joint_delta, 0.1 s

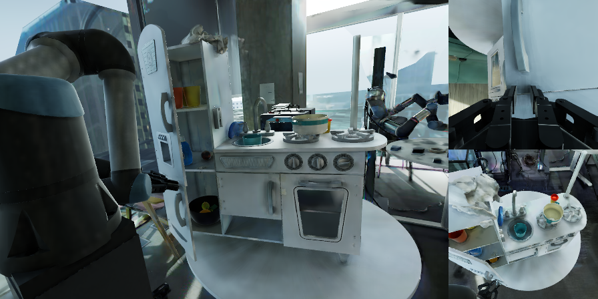R joints -139 -23 132 -224 -153 -113, 360 202 364, 74 -54 -41, 62 78 8, 20. Camera -83 -371 646, 77 59 -24, 58 -81 -10

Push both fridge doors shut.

R483528457422501420492
